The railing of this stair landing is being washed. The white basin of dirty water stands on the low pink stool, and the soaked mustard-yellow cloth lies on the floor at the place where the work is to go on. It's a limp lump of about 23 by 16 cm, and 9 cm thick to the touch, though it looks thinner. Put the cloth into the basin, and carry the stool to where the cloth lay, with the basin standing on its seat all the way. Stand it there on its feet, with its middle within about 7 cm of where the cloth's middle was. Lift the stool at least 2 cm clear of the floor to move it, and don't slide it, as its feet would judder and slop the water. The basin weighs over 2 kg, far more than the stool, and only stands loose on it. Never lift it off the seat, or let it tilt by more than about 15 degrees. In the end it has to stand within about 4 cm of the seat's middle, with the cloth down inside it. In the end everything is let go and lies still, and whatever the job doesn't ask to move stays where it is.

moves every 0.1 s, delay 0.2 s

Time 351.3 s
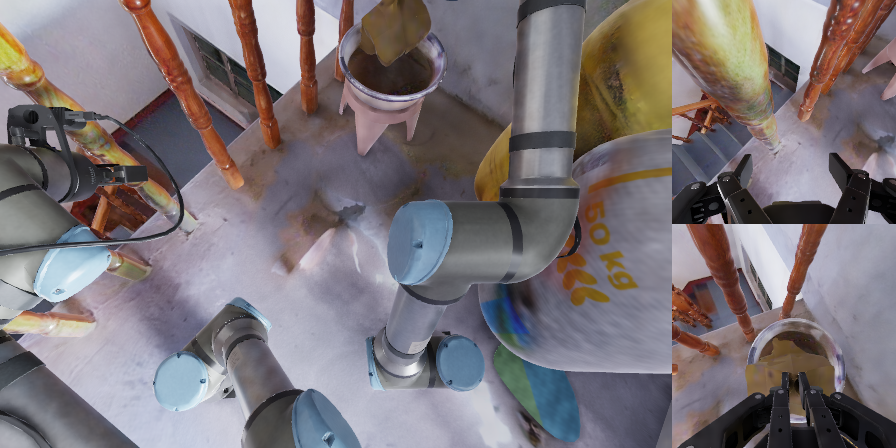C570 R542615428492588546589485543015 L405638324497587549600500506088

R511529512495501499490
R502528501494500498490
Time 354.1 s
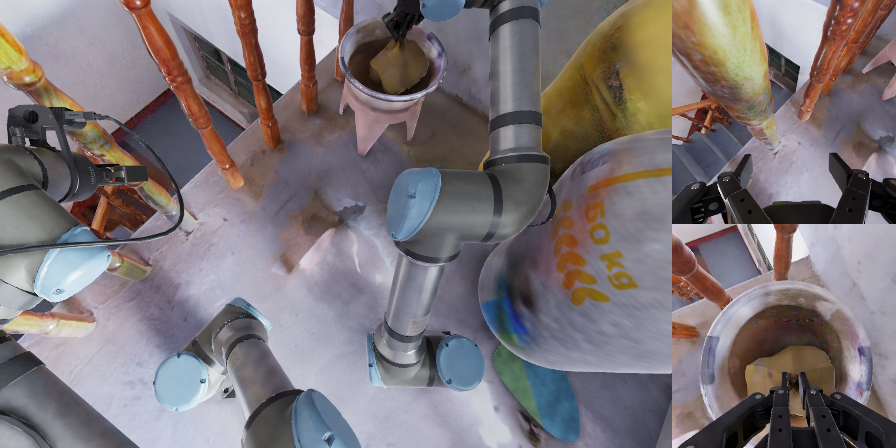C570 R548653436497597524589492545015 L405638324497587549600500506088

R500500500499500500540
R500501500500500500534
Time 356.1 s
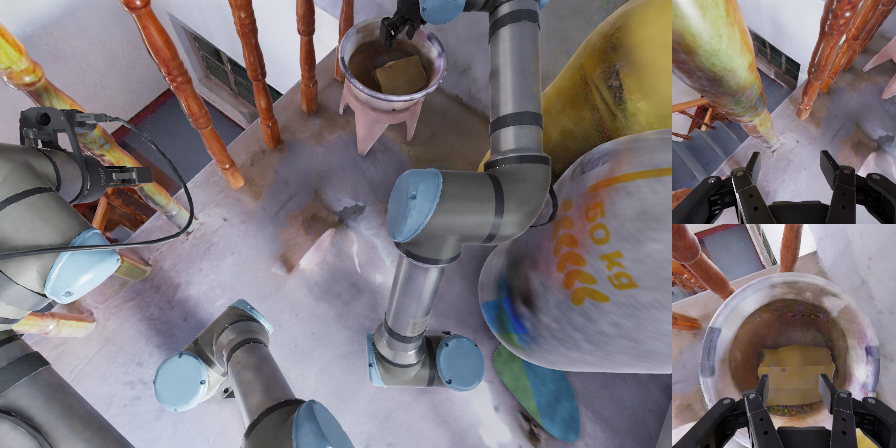C570 R548654432494598521584493553062 L410641324496589546600500509061

R505487449495467500500 L559537498491492498500
R506490448496464499500 L560539504490486496500
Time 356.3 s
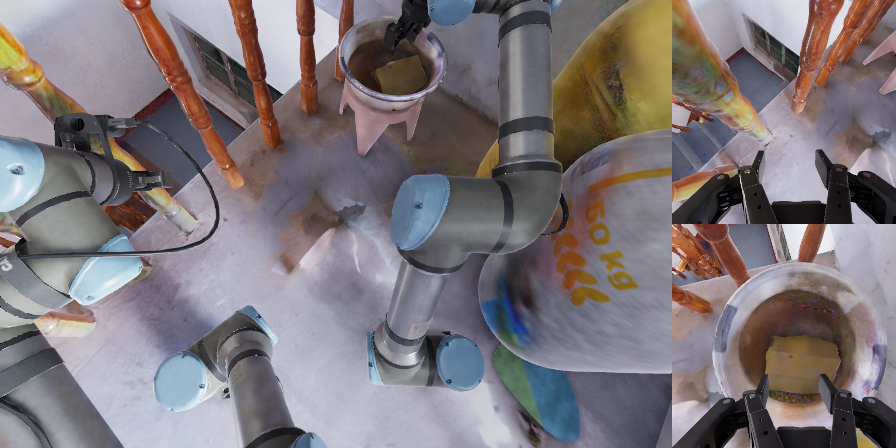C570 R549652424490598517573496568062 L420648323495591542599499512061

R506492451497464497500 L558539510491481494500
R506495454499464496500 L553537517492475492500
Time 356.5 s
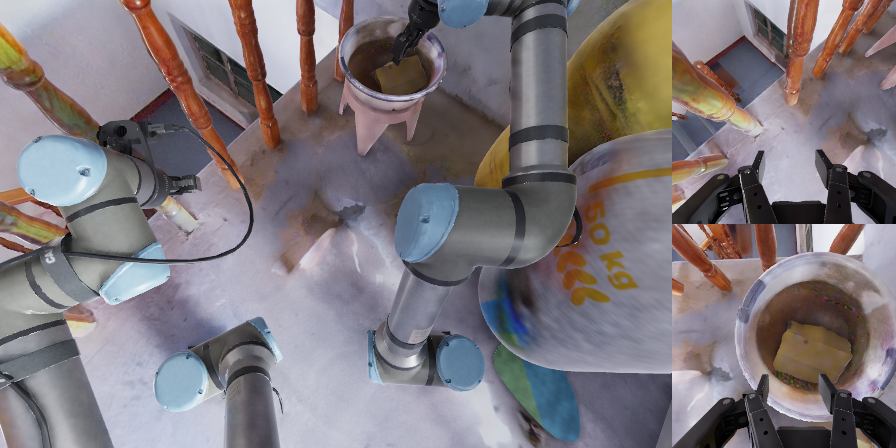C570 R550650414488599511556498583062 L431655323495593535598498519061

R506497457499464496500 L550536520493472491500
R506499459500464495500 L545533523494467491500
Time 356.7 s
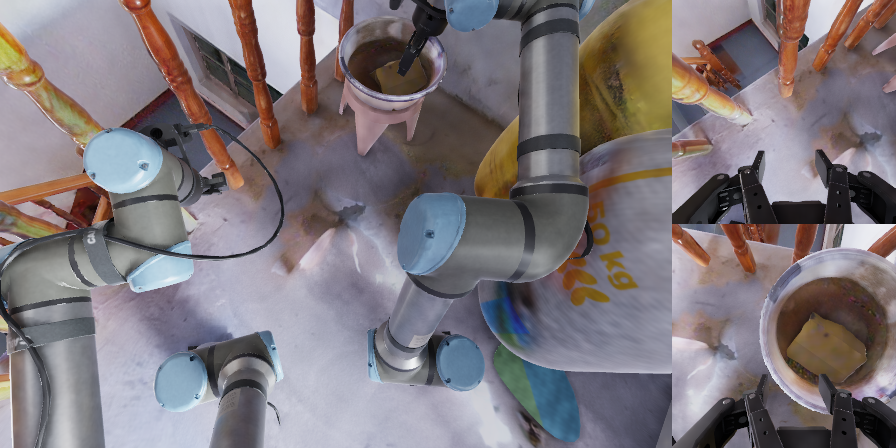C570 R551649405488599507536498593062 L441662325494595529594495534061

R506500460500464495500 L544531526494465490500
R506502462501464494500 L540529528495462490500
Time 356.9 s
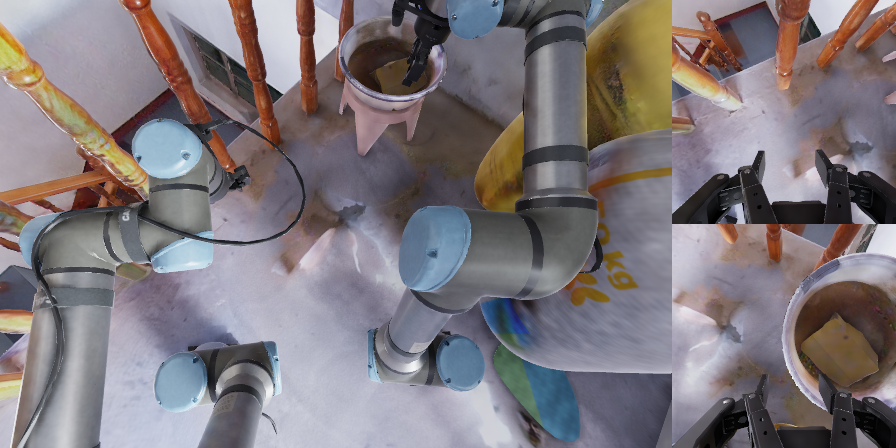C570 R552650398489599504513498599062 L450668329495597524585492552061

R507505464501464495500 L539529528495461489500
R508513468502465494500 L537528529495460489500
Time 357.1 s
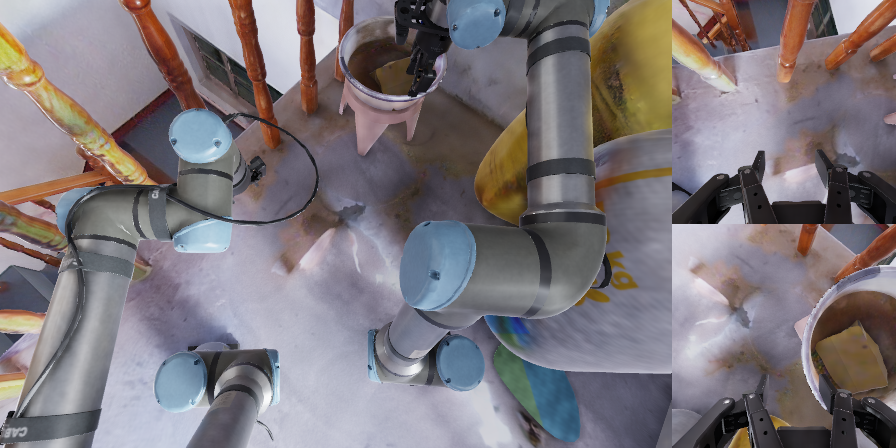C570 R553650391492600502490497599062 L457673334496598519569489571061

R510519470503465493500 L536527529495460488500
R512532477505465492500 L534526531496460488500
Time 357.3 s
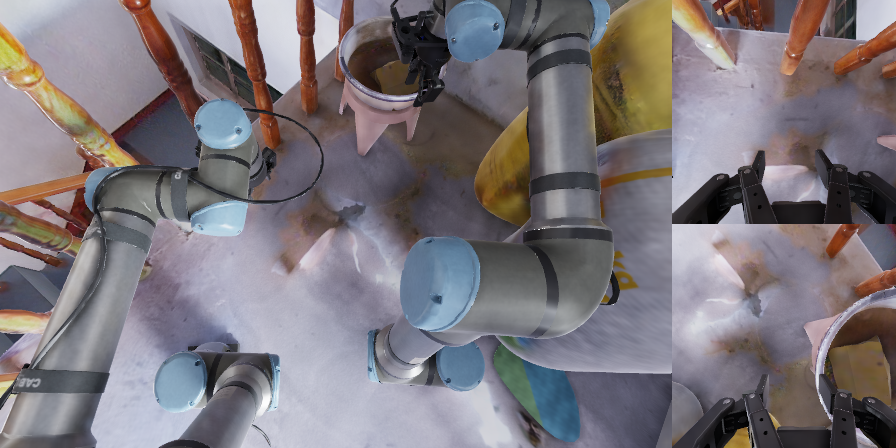C570 R554652385495600501468497595062 L464679339498599515548488587061

R515541481506465491500 L534527532497460488500
R516552491507470492500 L535529537498460488500
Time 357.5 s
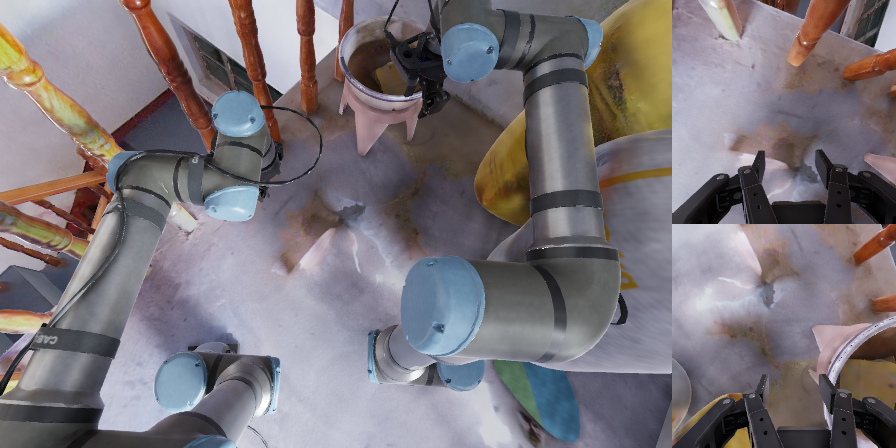C570 R556658380500600503447497585062 L471684344502599512523488596061

R516556497507475492500 L535531540499461487500
R516559505508481493500 L535533545501461486500
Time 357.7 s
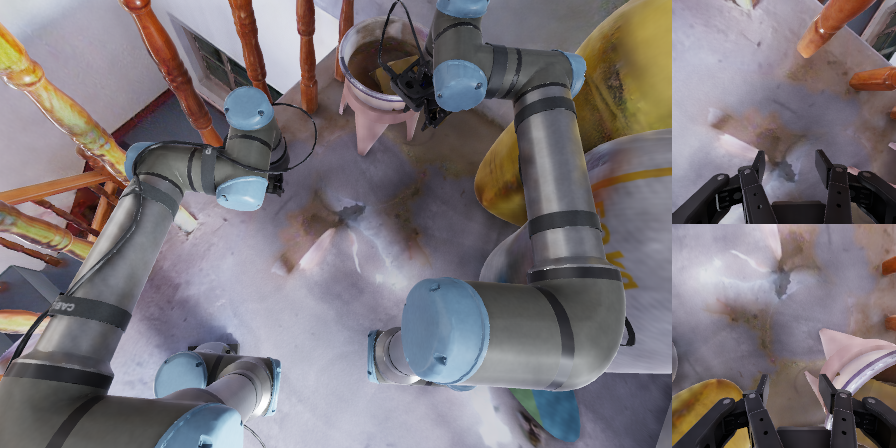C570 R559667378504600507431498572062 L477689350507599511497489599061

R515558508508483493500 L534534548502461485500
R515558512509486494500 L532536554505463485500
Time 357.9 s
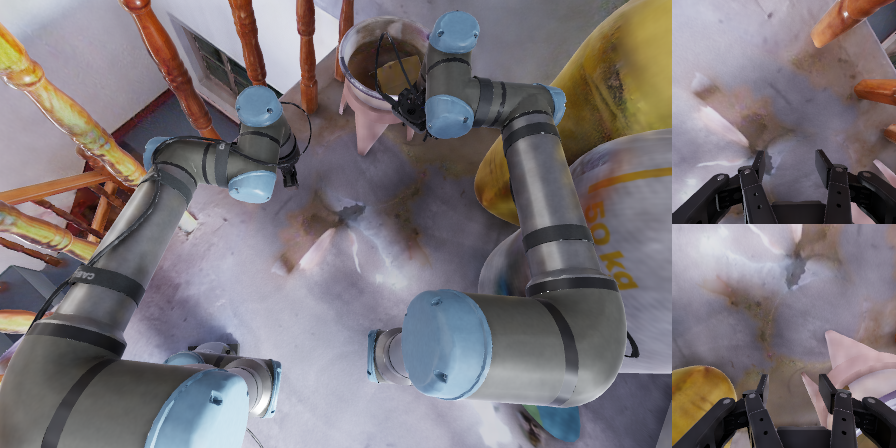C570 R561678378508599513422498562062 L483695358512598514472490595061

R514559514509487494500 L530537556506465485500
R513559517511489493500 L525537559510469486500
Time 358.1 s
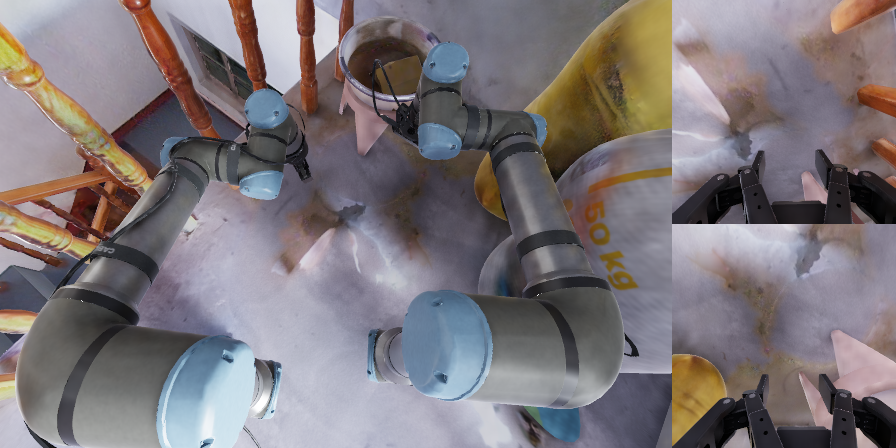C570 R564689380510598519416498554062 L490701368517596520448492585061

R511558519512490492500 L522538560511471486500
R508554522515493491500 L518536562515474488500
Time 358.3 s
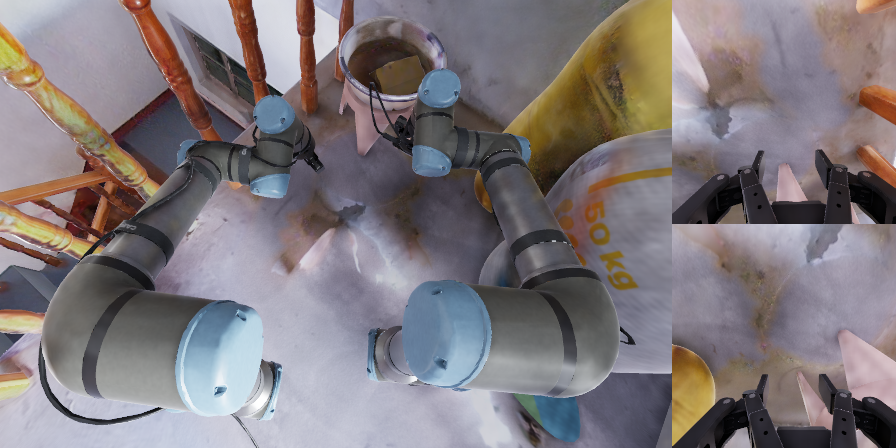C570 R567700383512596526412498548062 L495708378521593529431493572061

R506549524516496491500 L516536563516475488500
R503543527517499491500 L514534564517477490500
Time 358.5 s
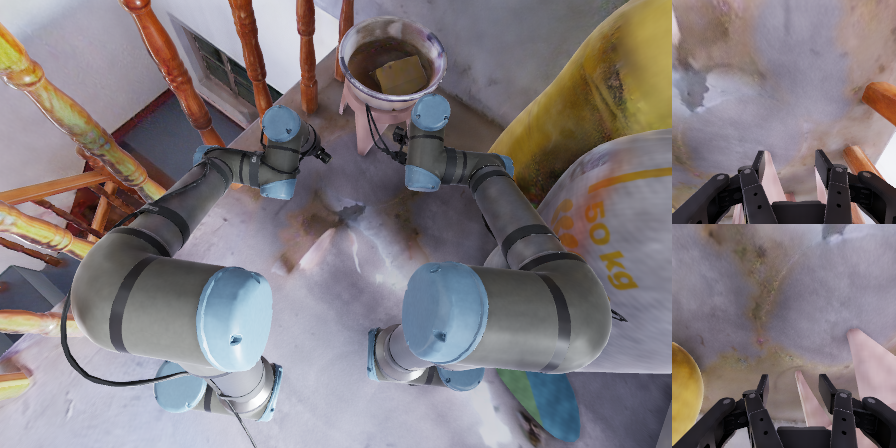C570 R569710387516592535410499543062 L498714390523588541419494558061

R502540528517501491500 L514534565517479490500
R502537531518501489500 L515533564517484493500
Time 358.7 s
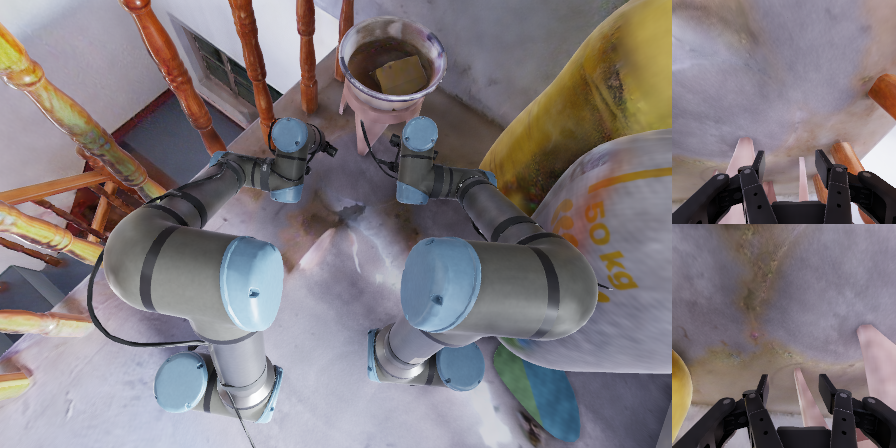C570 R570719392521587545409500542062 L501720402522581554411494544061

R503537532518500487500 L515533565518487495500
R505531532516498483500 L515528560517495501500
